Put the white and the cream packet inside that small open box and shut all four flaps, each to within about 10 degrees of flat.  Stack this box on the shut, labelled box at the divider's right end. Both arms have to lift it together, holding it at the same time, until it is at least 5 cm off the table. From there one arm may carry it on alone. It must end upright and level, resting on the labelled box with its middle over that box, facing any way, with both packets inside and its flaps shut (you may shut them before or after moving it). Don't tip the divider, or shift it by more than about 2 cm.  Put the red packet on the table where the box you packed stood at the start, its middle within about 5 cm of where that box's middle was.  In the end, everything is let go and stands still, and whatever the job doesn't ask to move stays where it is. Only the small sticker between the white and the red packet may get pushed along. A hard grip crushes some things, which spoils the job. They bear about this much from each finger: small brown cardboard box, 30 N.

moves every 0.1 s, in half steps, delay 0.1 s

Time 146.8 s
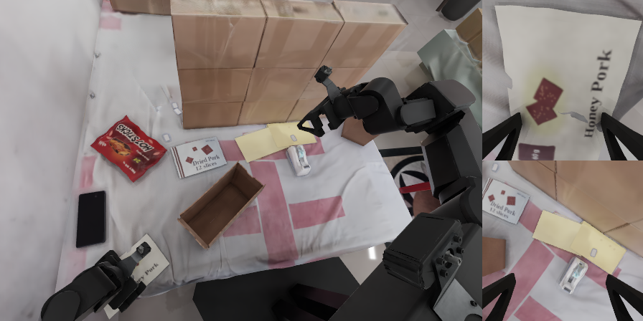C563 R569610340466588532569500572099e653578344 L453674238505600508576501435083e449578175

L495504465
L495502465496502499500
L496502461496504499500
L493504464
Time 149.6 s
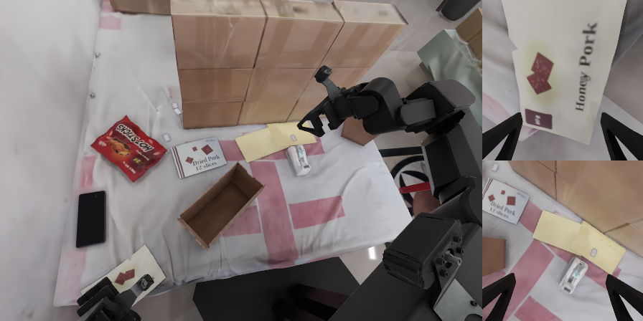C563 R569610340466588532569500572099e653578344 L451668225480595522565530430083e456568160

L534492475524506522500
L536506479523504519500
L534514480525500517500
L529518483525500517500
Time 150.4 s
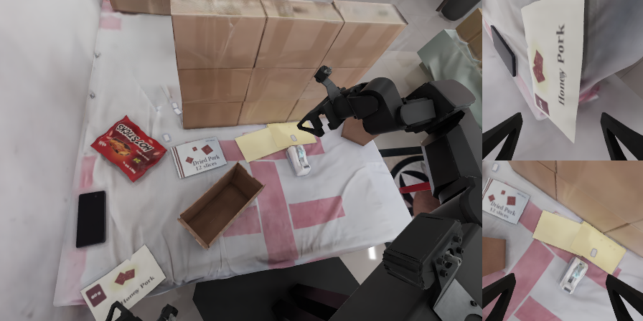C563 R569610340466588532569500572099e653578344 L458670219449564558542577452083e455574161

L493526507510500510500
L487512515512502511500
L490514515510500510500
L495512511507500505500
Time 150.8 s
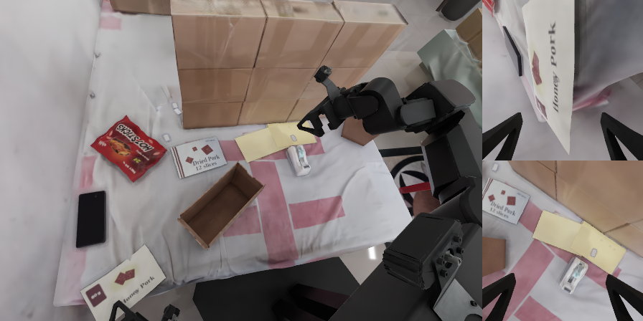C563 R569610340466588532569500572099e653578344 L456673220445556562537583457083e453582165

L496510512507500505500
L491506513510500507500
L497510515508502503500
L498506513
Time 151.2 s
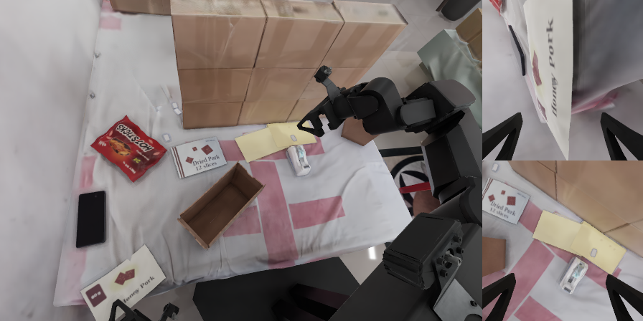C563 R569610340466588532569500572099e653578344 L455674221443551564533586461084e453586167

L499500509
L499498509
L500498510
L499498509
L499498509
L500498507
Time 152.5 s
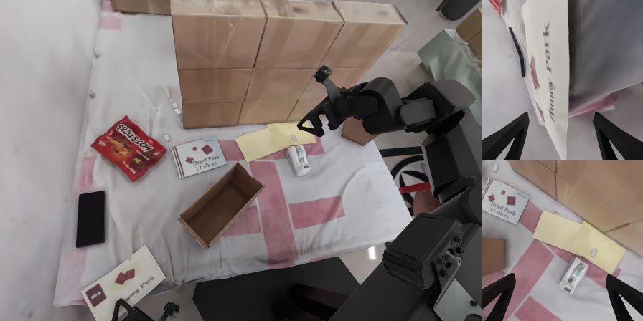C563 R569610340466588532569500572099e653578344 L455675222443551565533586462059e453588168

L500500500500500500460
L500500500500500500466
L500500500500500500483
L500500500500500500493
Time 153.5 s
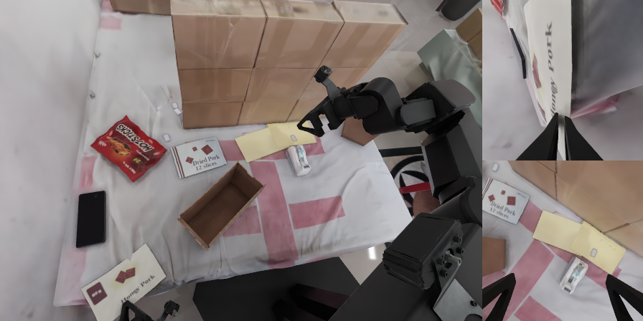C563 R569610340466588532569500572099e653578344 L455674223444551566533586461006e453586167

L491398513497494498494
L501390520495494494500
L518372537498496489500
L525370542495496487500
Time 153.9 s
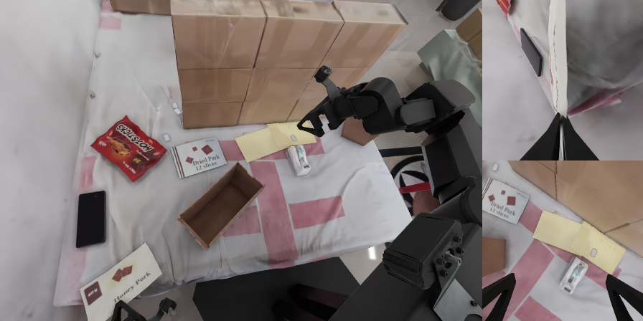C563 R569610340466588532569500572099e653578344 L455660225445558560537581455002e456571159

L531358551498500489498
L531358551497500491498
L530360548496500492498
L528360551497502493498
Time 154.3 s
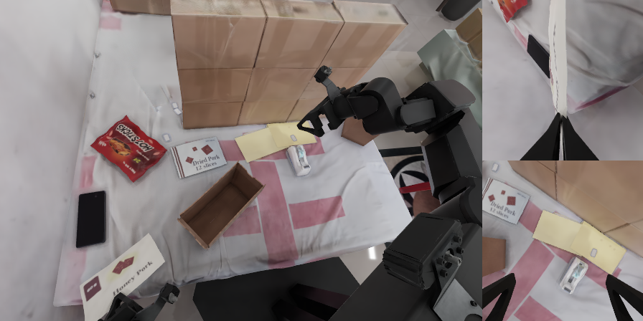C563 R569610340466588532569500572099e653578344 L460639232452572550549570448002e464557149

L526362550498502496498e522494476
L519366550498502499498e501516496
L525376552496504495498
L523378558496504495498
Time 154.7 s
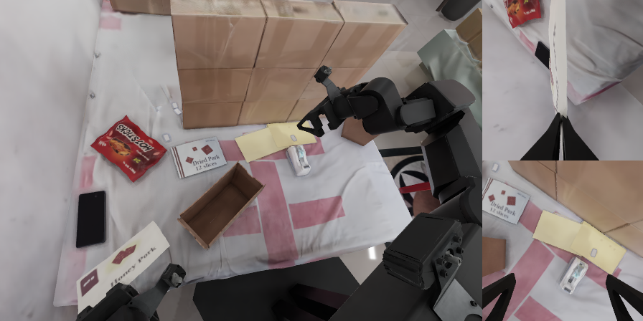C563 R569610340466588532569500572099e653578344 L467615238459581541557558442002e467557146

L515386562498500496498
L521402564497498490498
L536442560492498487498
L546468542478492482498e481370589
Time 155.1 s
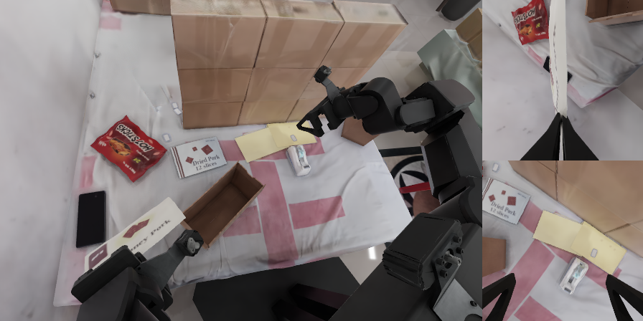C563 R569610340466588532569500572099e653578344 L473597249466586538560551438002e456562163

L553476547477494484498e482374602
L557486552476496488498e486384615
L548502546481498492498
L553516540483496483498
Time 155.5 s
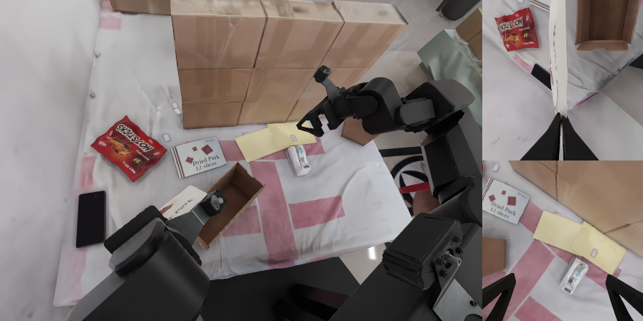C563 R569610340466588532569500572099e653578344 L484594258474593526567537435002e453545178

L532512525488498489498
L533512530489500492498e511448564
L544514535484494484498e519440577
L548506546482498490498
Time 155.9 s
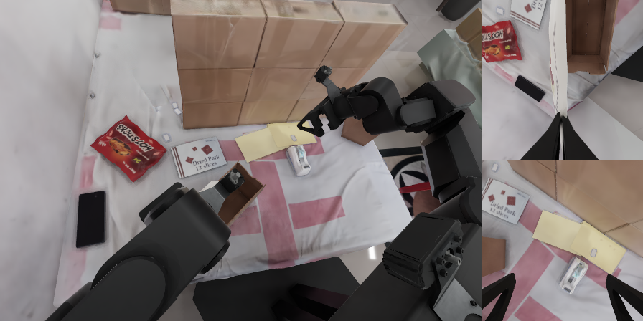C563 R569610340466588532569500572099e653578344 L493597264485598516571522433002e453538193

L529502535492498494498
L523504526493496493498
L529510525491496489498e526460547
L532508532491500492498e533452554
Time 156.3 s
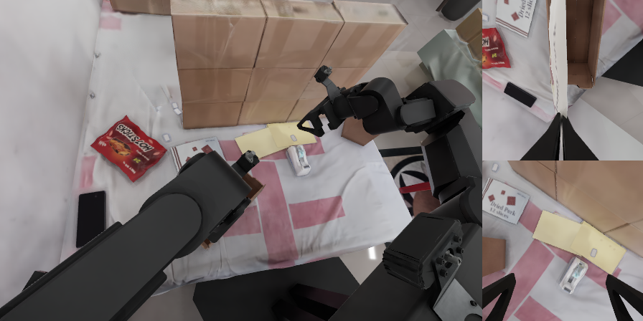C563 R569610340466588532569500572099e653578344 L501598271492599508573511432002e456530207

L516502523491498499498
L513500519496496495498
L511502515496496495498
L512504511496498495498e513484519
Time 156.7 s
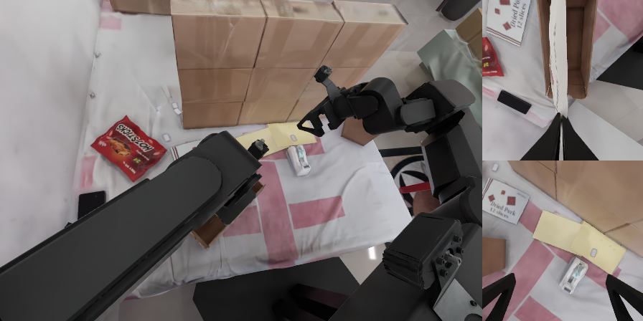C563 R569610340466588532569500572099e653578344 L506599275495600503573505432002e460524216

L511504512496498495498e515482517
L503500509
L506498512498496499498
L509500511498496496498
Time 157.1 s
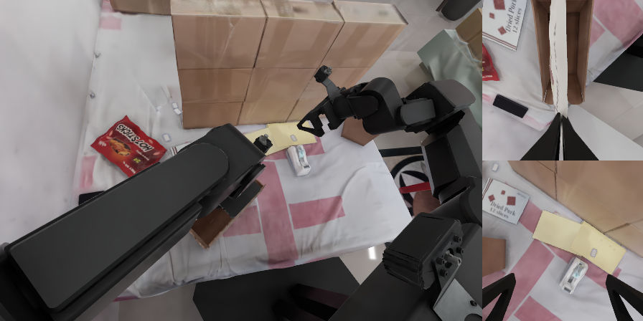C563 R569610340466588532569500572099e653578344 L509600277499600500573501432002e463522220

L506500509
L501500506
hold
hold
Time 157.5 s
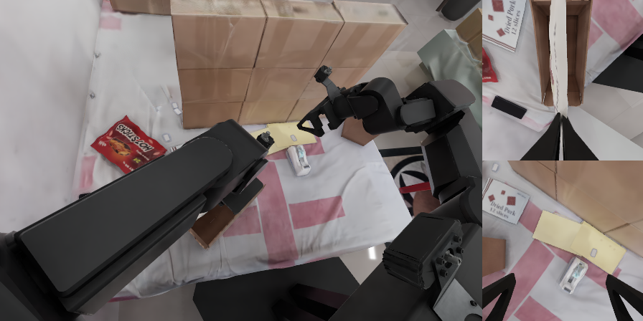C563 R569610340466588532569500572099e653578344 L509599278499600500574501433002e463522222

hold
L499516502
L499532502
L500556500
L502572494
L505572486493502500498
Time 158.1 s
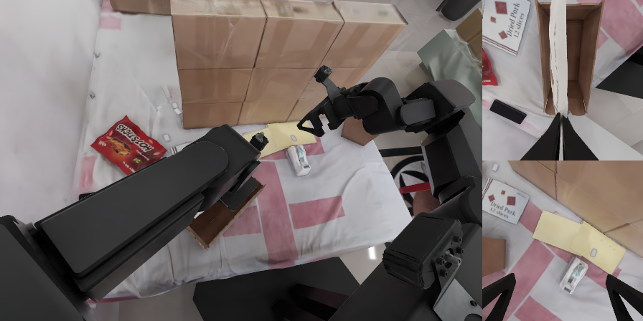C563 R569610340466588532569500572099e653578344 L509606280500600502575502434002e462526225

L506570485494502501498e477558533
L507572490e473570532
L517578485496504495498
L510548490
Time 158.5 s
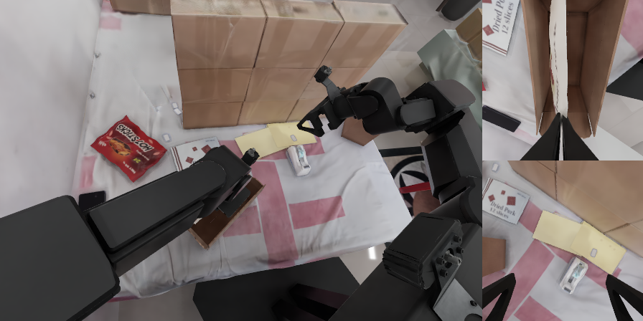C563 R569610340466588532569500572099e653578344 L509621280499600500576501435002e458536233

L505548489e484552516
L505556493e481564516
L513562485495500494498
L503542495
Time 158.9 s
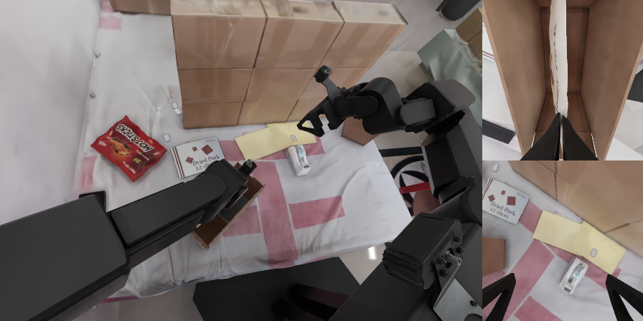C563 R569610340466588532569500572099e653578344 L510633279499600499575500434002e456547237

L500530500
L501532496e489546502
L498526499e487546498
L503520500
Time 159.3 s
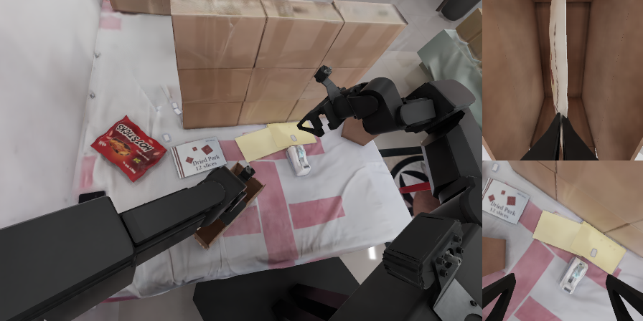C563 R569610340466588532569500572099e653578344 L511639278499600498574500433002e455553239

L492510504
L492510504
L494516501
L494518498e491528491
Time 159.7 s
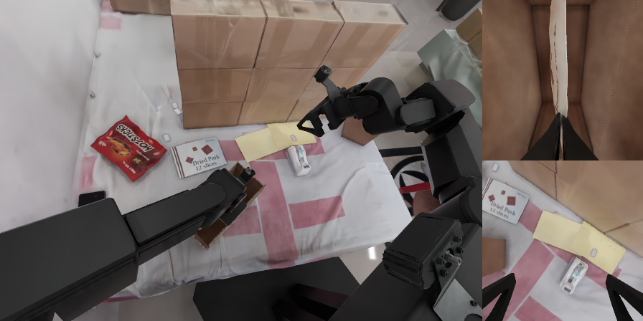C563 R569610340466588532569500572099e653578344 L511642279500600499574500433002e454557240

L494512498e491524489
L498504499
L492496501
L491496503
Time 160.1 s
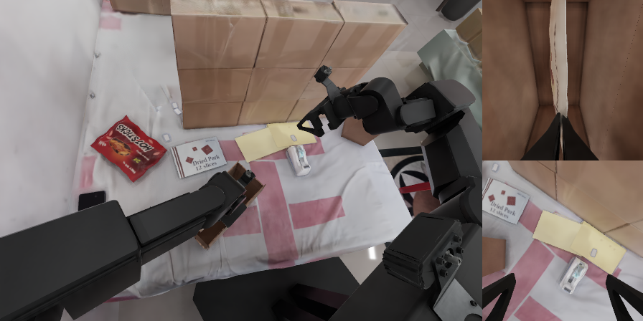C563 R569610340466588532569500572099e653578344 L512645278500600498574499433002e454561240

L491496503
L490496500
L493498500
L497498500
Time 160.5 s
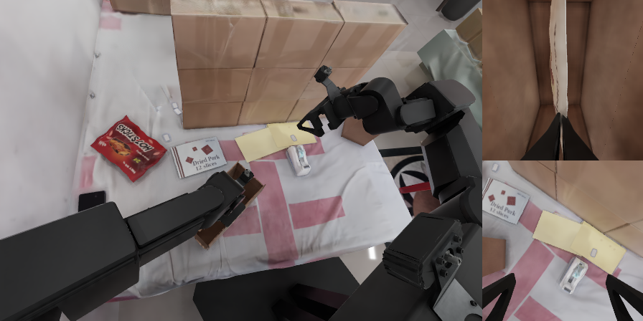C563 R569610340466588532569500572099e653578344 L511644279500600499575499434002e453561240

hold
hold
L500494500502502501540
L500492500502502501540
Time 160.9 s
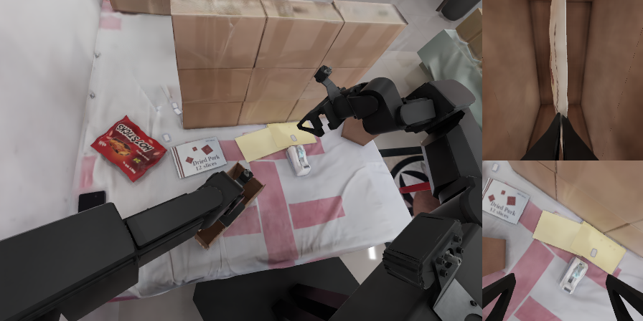C563 R569610340466588532569500572099e653578344 L511644279500600499575499434007e453561239

L500466500500500500540
L501444498498500499540
L502414504504502498540
L503400502504504498530
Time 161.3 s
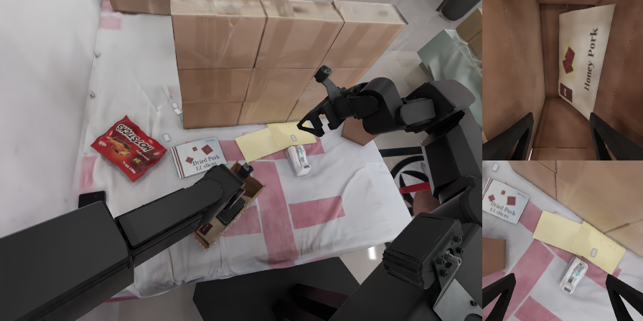C563 R569610340466588532569500572099e653578344 L509634280499600499576500435076e453555236

L495420528507510493514
L488446555511516488500e508462486
L475482571509510487500e507486505
L465496578511508491500
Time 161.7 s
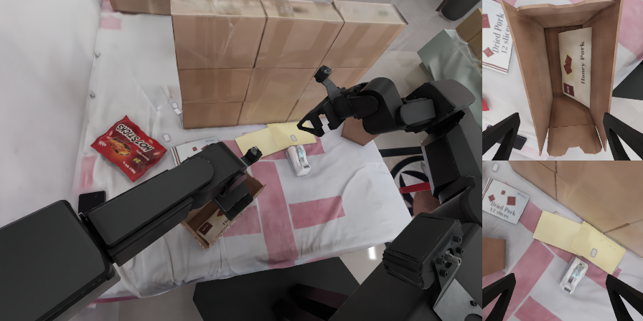C563 R569610340466588532569500572099e653578344 L509622286507600504568499426089e453548232

L473512577508510489500
L483516552503506492500
L489512558504508491500
L493510566506516487500
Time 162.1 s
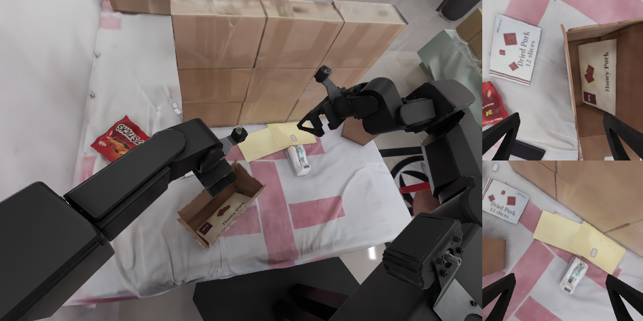C563 R569610340466588532569500572099e653578344 L503622298514599510562499422089e454549234

L484516579508512489500
L492512558506508492500
L493522556503508492500
L494532561504514491500
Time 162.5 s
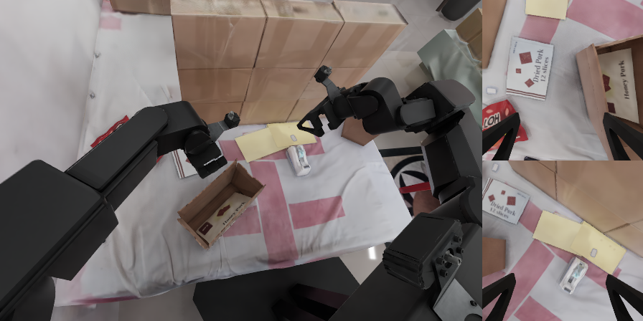C563 R569610340466588532569500572099e653578344 L500623310522597514555500416089e455553239

L491540569503510492500
L493552559500508497500
L497562549499506502500e519554553
L503572541496506502500e522560552
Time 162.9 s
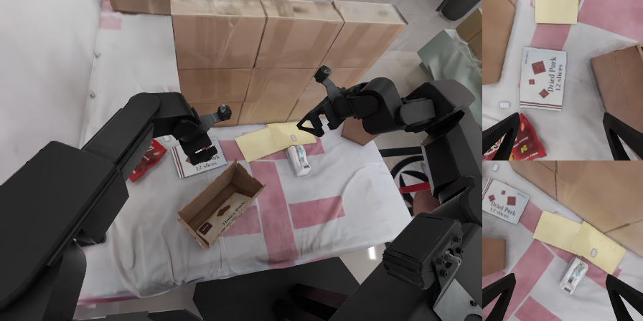C563 R569610340466588532569500572099e653578344 L496630321525596515548501412089e458559247

L512550525497504498500
L508548527496502502500
L505556531497506505500
L512574535495508504500
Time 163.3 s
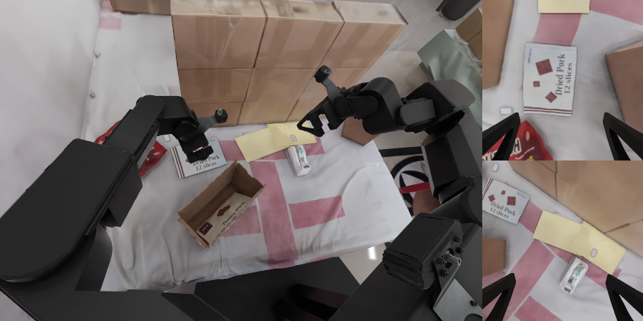C563 R569610340466588532569500572099e653578344 L494640326522597513545502411089e460567253

L517562521494506501500
L511558522494502501500
L503566524495504504500
L511576527495504504500
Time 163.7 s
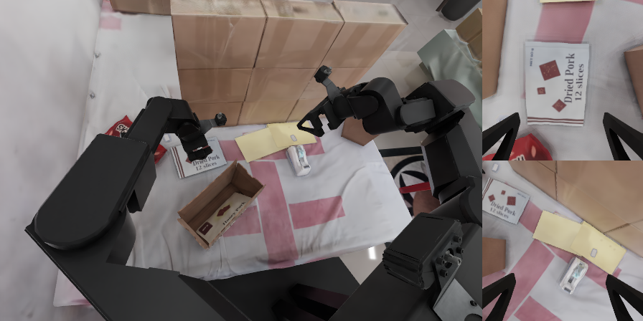C563 R569610340466588532569500572099e653578344 L493650331520597511542502409089e465573260

L517558517494504501500
L515548510
L508546510498502503500
L514548505
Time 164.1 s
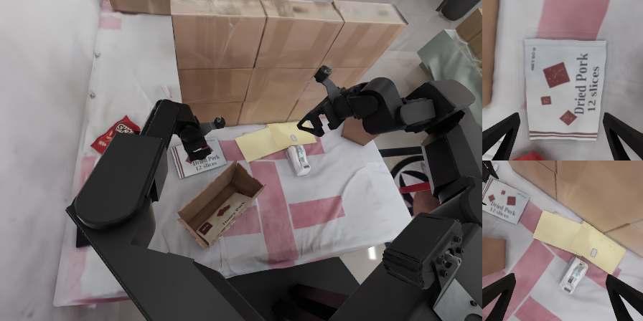C563 R569610340466588532569500572099e653578344 L492660335518598510541502409089e470579266

L522544503496506499500e522534518
L519536504496506499500e520530517
L523528509
L520516507
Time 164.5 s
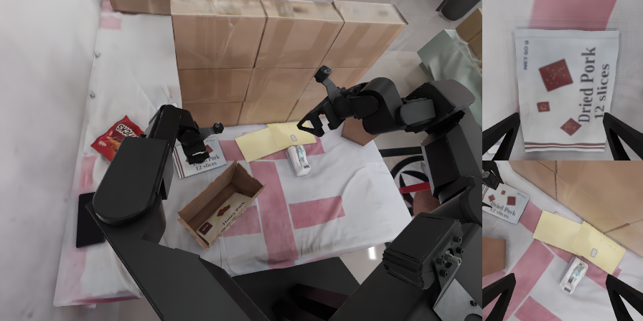C563 R569610340466588532569500572099e653578344 L491667335517598508540501408089e473583268

L522514503
L523520502
L523524502
L526526501
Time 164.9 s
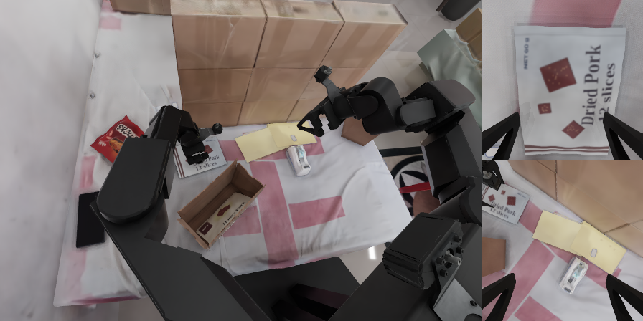C563 R569610340466588532569500572099e653578344 L491668335517598508540501408089e473584269

L525518503
L523514502
L522510503
L523510502
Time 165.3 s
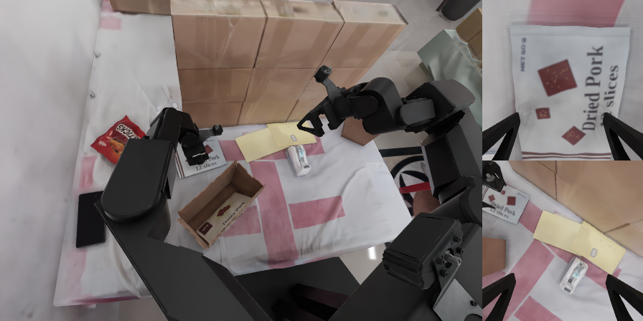C563 R569610340466588532569500572099e653578344 L491670335517598508540501409089e474585269

L523510502
L524510500
L519508501
L508504499
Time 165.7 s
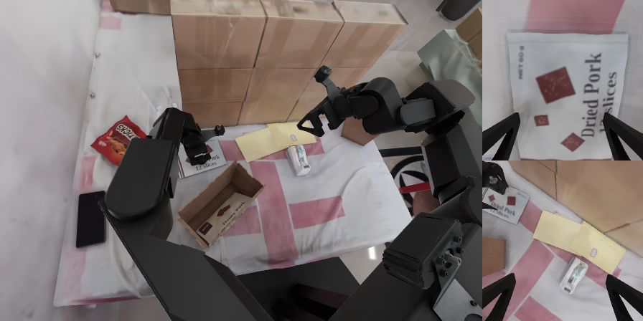C563 R569610340466588532569500572099e653578344 L493671336518598508539500408089e475586270

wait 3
L501504498
L501510498
L500520497500498500500
L501524498
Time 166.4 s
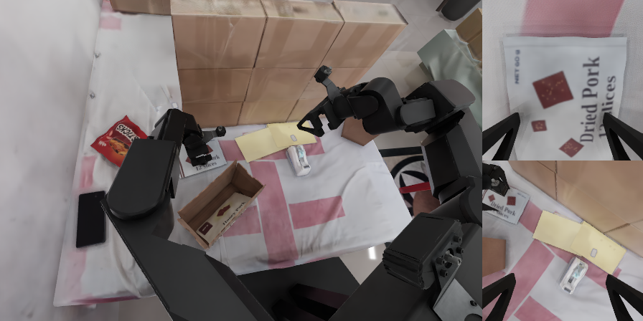C563 R569610340466588532569500572099e653578344 L494672336518598508539500408089e475587270

L500518497
L500516497
L493514485499490502500
L487514474499482502500
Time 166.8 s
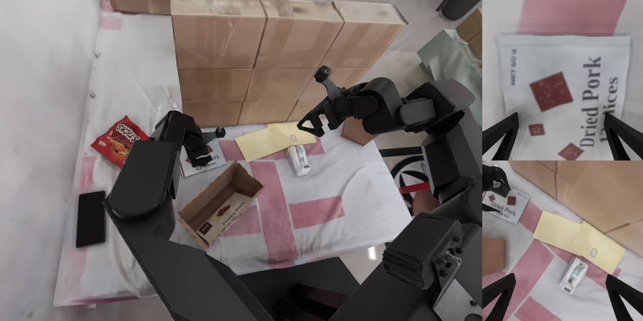C563 R569610340466588532569500572099e653578344 L493673337516598509542501409089e474588268

L478514448498476496500
L464514429495470497500
L455514418496468499500
L458514417497466498500
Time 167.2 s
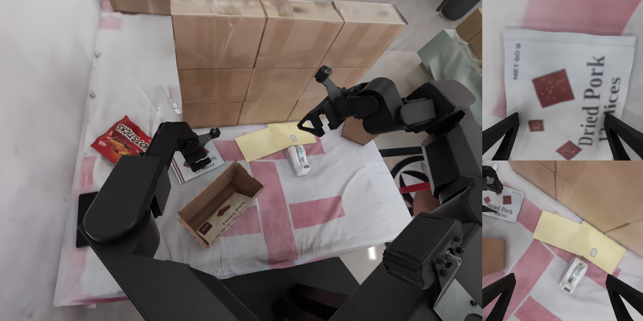C563 R569610340466588532569500572099e653578344 L489673331515598513558502419089e467590260

L463514416497466498500
L465516417497466498500
L466518416495466497500e457528407
L463516413495466497500e463528406
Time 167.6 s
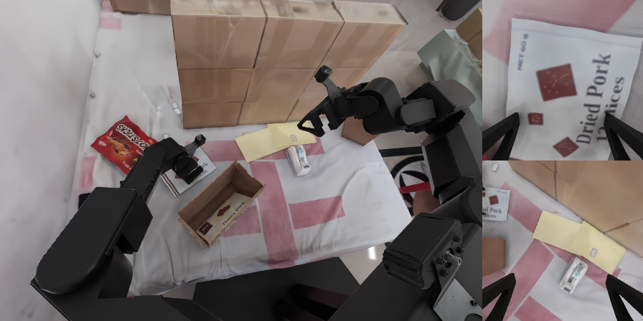C563 R569610340466588532569500572099e653578344 L482673320511598518578502437089e457592245

L463518416495464497500
L460518414494464498500
L464518414494470498500
L463518409494476498500
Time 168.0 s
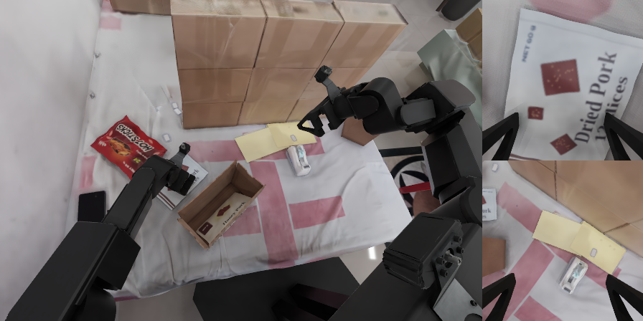C563 R569610340466588532569500572099e653578344 L475673309508597521591501459089e451595230

L465516407493484500500
L469516405493492500500
L470516406493496500500e488500419
L471516405493498500500e490498420
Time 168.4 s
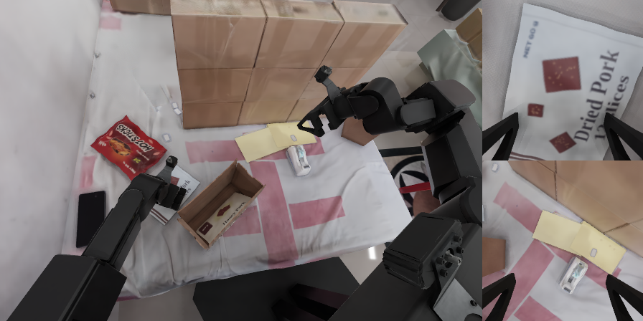C563 R569610340466588532569500572099e653578344 L469673296506597521595501468089e448594217

L472516407494498498500
L470516406493498500500
L470516406493498503500
L471518405493498503500
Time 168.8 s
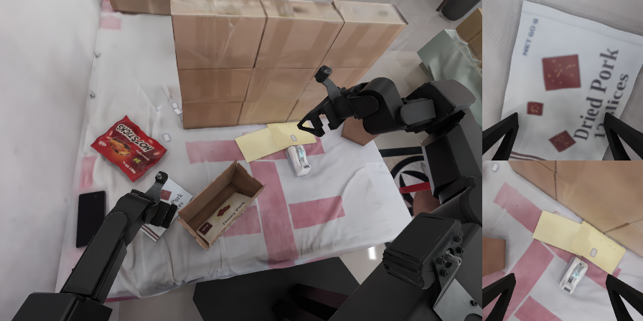C563 R569610340466588532569500572099e653578344 L464673283507597522595501468089e447592204

L472516403493498500500
L472514403491498499500
L472516403492500502500
L474516404492502502500
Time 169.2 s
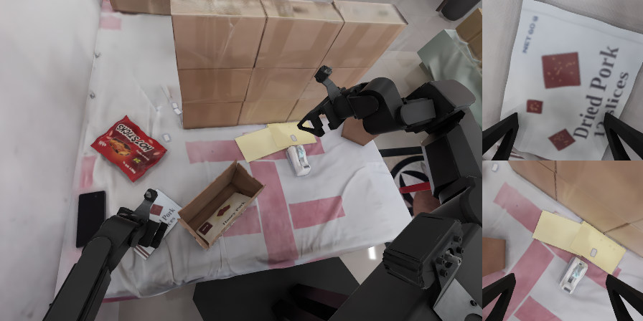C563 R569610340466588532569500572099e653578344 L459673271507597522595501467089e447588193

L482516403490510500500
L484516401492518502500
L490516403492526502500
L491516401490532500500
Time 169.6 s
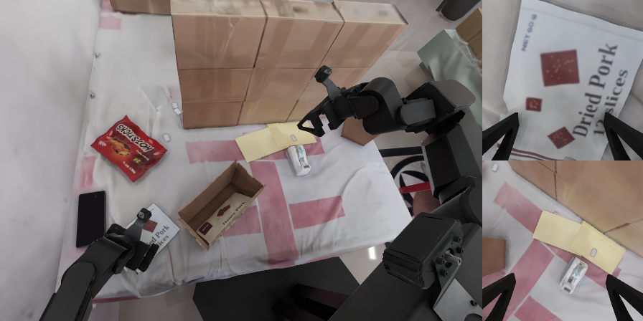C563 R569610340466588532569500572099e653578344 L457673258509597522589502455089e447583184

L493514405490532500500
L485514409491526503500
L483512427491514503500
L486510432489510502500
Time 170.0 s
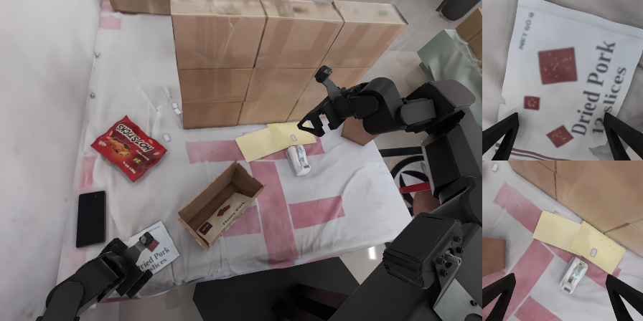C563 R569610340466588532569500572099e653578344 L457674246514597519576502435089e449579177

L488508436492512502500
L486506436492508502500
L487506442491506503500
L492506455493504503500
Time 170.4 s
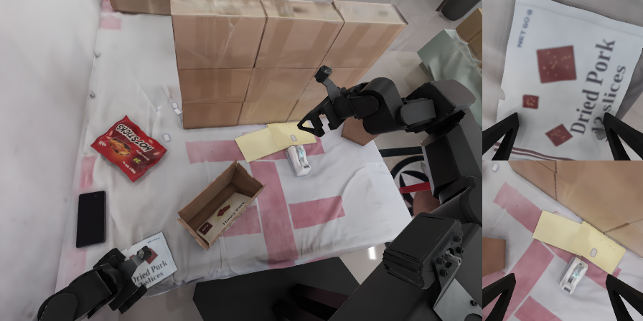C563 R569610340466588532569500572099e653578344 L456674240515597517570502428089e449578175

L493506461494504501500e508498479
L495504458494506501500
L494504459496504502500
L494504459494504501500
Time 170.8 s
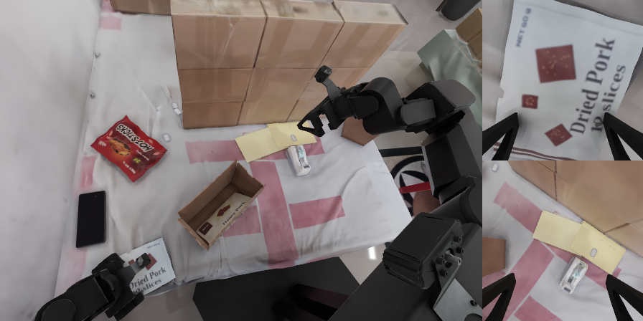C563 R569610340466588532569500572099e653578344 L455674236515598516565502424089e450577172

L497504462494502501500
L496504468
L496504471
L497504473
